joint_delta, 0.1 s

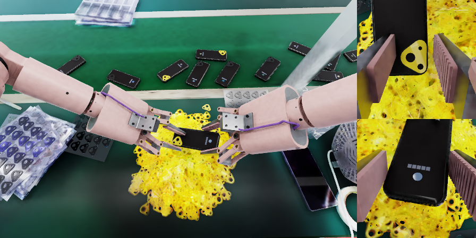R joints -47 41 56 -122 80 79 -16, 325 -191 121, 12 50 -85, 99 -12 7, 49. L joints -133 -106 144 -81 -43 66 33, 335 -124 101, -8 -68 -73, -94 30 -18, 31. Camera 195 -128 497, 44 0 -90, -3 -100 -1

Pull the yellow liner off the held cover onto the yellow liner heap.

R500500500500500501501485 L502501503495507500498496
